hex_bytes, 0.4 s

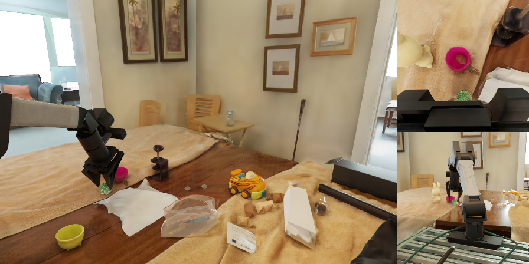R -301 389 722, 13 89 44, 96 1 -30, 46. Camera 427, 0 28 96, 100 -1 0

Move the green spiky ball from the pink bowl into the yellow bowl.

7F47F78087FD7F88015E3
